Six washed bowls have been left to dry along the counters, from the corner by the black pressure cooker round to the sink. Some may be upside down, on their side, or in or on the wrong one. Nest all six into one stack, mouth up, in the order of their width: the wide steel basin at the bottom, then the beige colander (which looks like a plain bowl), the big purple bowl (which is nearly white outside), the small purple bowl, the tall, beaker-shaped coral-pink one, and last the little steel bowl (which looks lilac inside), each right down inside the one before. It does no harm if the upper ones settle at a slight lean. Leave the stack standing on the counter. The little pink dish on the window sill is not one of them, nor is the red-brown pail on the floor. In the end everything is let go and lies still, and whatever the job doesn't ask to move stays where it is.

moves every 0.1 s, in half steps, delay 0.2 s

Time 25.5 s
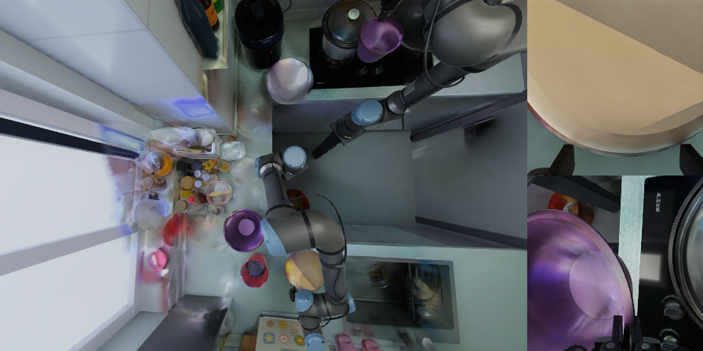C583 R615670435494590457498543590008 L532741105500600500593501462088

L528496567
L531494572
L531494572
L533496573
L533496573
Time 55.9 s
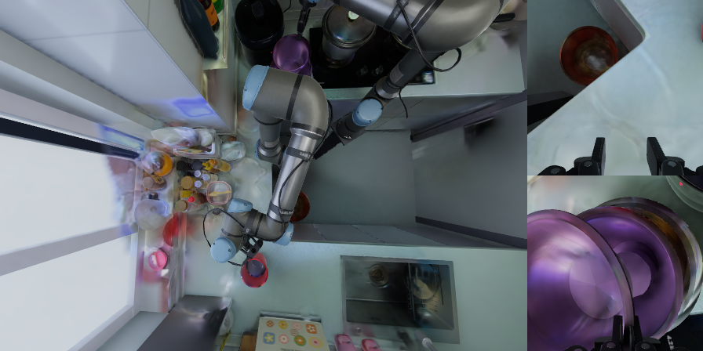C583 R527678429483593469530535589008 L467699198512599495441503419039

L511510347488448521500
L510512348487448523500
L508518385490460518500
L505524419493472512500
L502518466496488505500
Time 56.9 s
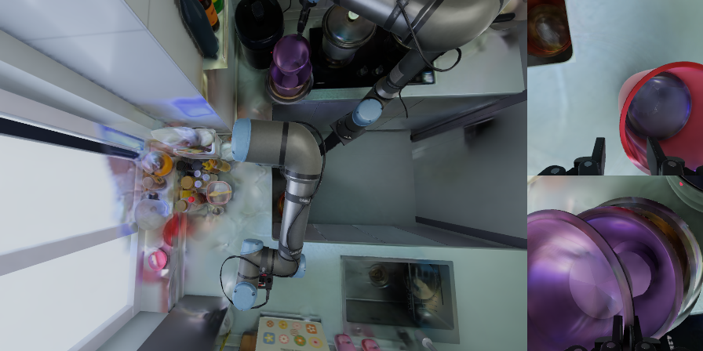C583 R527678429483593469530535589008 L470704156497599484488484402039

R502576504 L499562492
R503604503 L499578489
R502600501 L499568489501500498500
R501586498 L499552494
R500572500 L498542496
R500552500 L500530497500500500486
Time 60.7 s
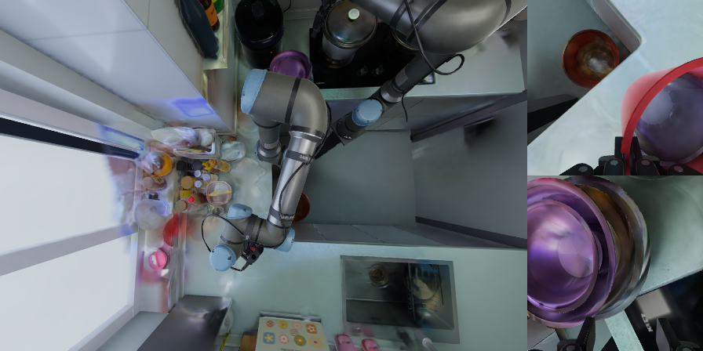C583 R551686443479594473548534581059 L469695202516599498431510428007

R631492555500534500512 L506470644514554486494
R610502546499528502500 L506470644514556486494
R591506538499524502500 L509472644516556487494
R546504522499514502500 L512472644516558487494
R520500511502506501500 L513472642516556487494
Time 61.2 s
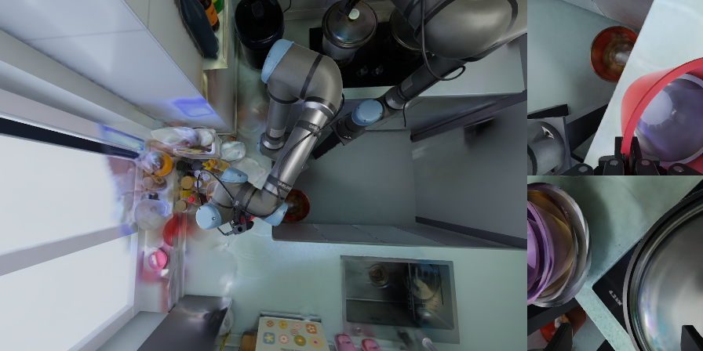C583 R579683455472594479567535566088 L470688235527596500410526465007

R499498504 L516472642514556489494
L517474643514556489494
L521472641515558491494
L521472641516560493494
L527470641518560494494
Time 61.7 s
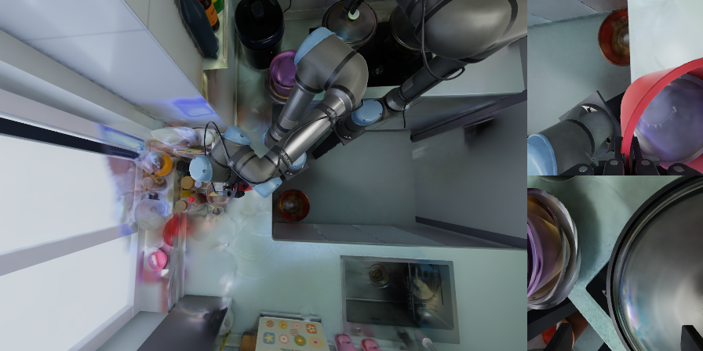C583 R583684457471593480569535563088 L473682267536593497407536510007

L529472642519560495494
L533472640518558497494
L534472639518558500494
L540472638519558502494
L542472638520560504494
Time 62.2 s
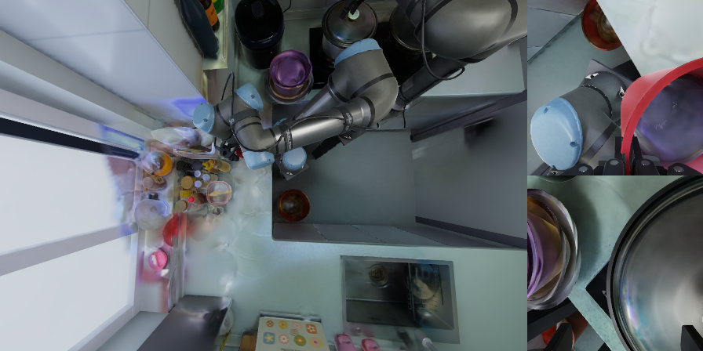C583 R583684457471593480569535563088 L479675299536593492424534555007

L549472636521560509494
L553472634523560513494
L557474632525560517494
L559474631526560519494
L558476635527560517494
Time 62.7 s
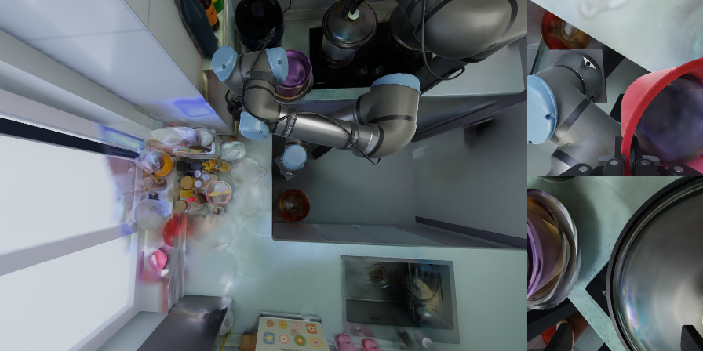C583 R583684457471593480569535563088 L490669329526596492457519588007

L554480637527560517494
L546488640524560515494
L543494641521560512494
L539502642518560510494
L539508642518560510494
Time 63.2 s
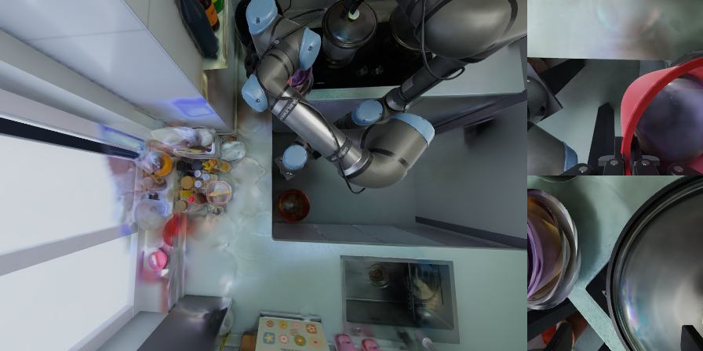C583 R583684457471593480569535563088 L502664360511599504501496600007

L535516637515556510494
L533520633514554511494
L526526598509540508494
L518530566506528505494
L508522528502512501494
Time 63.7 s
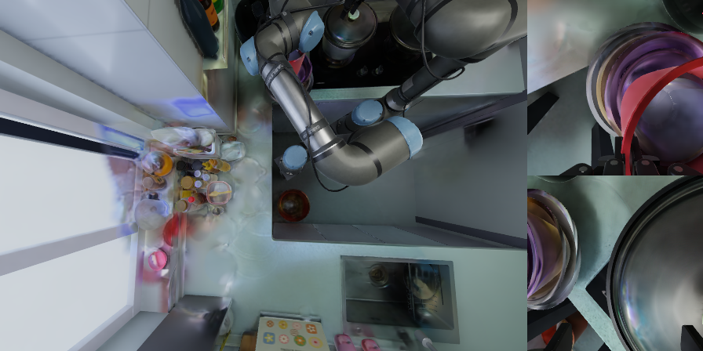C583 R583684457471593480569535563088 L510667391506599513545486588007

L506512512
hold
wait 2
L499536507497500500494
L500568513494500498494
L501598511
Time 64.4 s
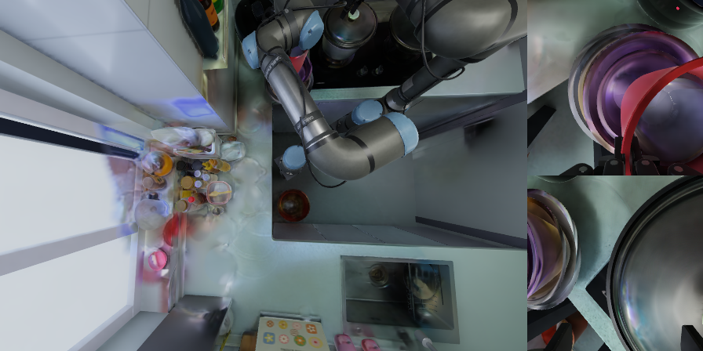C583 R583684457471593480569535563088 L511670397506599514553485584007

L502600504
L503590500
L503574500
L502552501
L502542501
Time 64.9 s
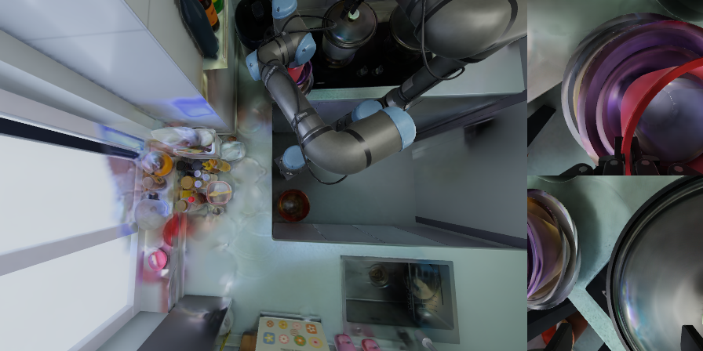C583 R583684457471593480569535563088 L511689398506599512553486584007

L500530500
L501526498
L503514503500500500514
L503506505500500500512
L503500505500500500512
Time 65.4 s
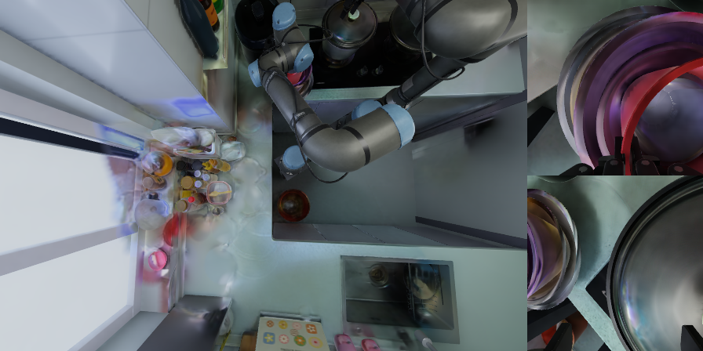C583 R583684457471593480569535563088 L511697398507599512553486584007

hold
hold
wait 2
L500480497
L497460495
L495422491
